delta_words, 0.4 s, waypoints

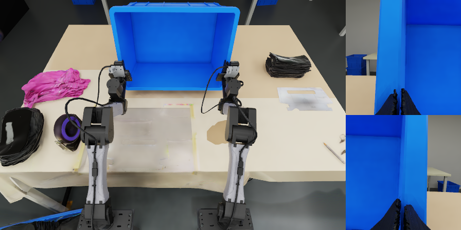R 271 636 765, -1 -31 95, 100 0 1, 6. L -252 636 762, 0 -29 96, 100 0 0, 6. Camera 849, 0 82 57, 100 -1 0

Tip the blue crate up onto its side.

R down 29 away 8 tipnear 5 close 6 L down 29 away 7 tipnear 5 close 6
